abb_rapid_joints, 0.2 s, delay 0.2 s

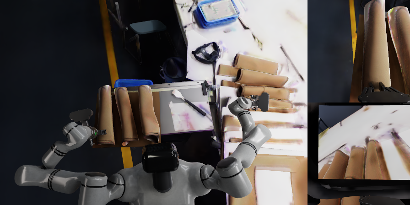R joints 30 85 -117 -42 -164 -55 308, 395 -636 -36, 24 -67 -70, -89 13 -43, 51. L joints -16 -65 97 126 110 94 -235, 268 294 79, 21 -4 -98, 4 -100 5, 19. Camera -5 19 1139, 37 -2 -93, -9 -100 -2
T_ROB_R: MoveAbsJ [30.2,84.9,-116.8,-42.4,-164.4,-54.6,308.3], vmax, fine, tool0;
T_ROB_R: g_MoveTo 51.4;
T_ROB_L: MoveAbsJ [-15.9,-64.8,96.5,126.0,109.6,93.8,-234.5], vmax, fine, tool0;
T_ROB_L: g_MoveTo 19.2;

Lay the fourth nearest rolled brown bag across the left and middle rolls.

T_ROB_R: MoveAbsJ [28.0,71.2,-116.8,-62.7,-155.4,-68.4,306.8], vmax, fine, tool0;
T_ROB_R: g_MoveTo 10.8;
T_ROB_L: g_MoveTo 19.6;
